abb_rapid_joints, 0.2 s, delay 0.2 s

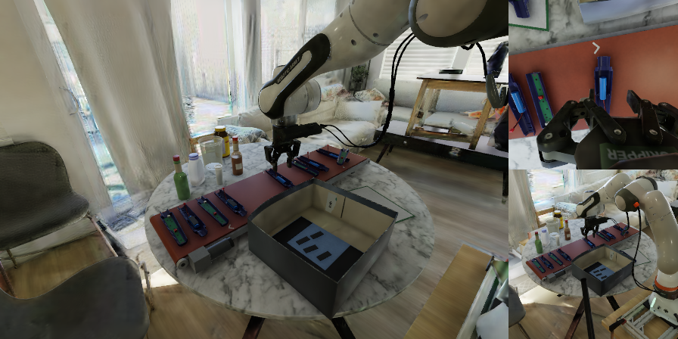R joints 16 33 -20 -99 14 130 -1, 669 -26 116, 0 0 -100, 18 98 0, 59. Camera 118 510 510, 71 -53 -46, -60 -80 -3
MoveAbsJ [15.7,32.9,-20.3,-99.1,13.9,130.1,-1.0], vmax, fine, tool0;
g_MoveTo 58.7;

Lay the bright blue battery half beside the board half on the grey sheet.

MoveAbsJ [14.4,35.1,-19.4,-98.4,14.9,131.9,-3.4], vmax, fine, tool0;
g_MoveTo 58.8;
